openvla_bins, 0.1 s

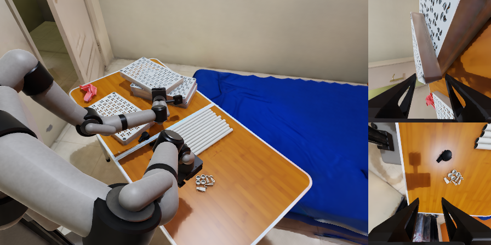R 2 192 782, 0 69 73, 72 -50 48, 50. L -125 -141 1190, -9 -44 89, 3 90 44, 63. Camera 860, 0 -69 -73

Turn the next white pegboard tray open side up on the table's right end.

128 128 128 128 128 128 143 127 125 129 129 127 128 180
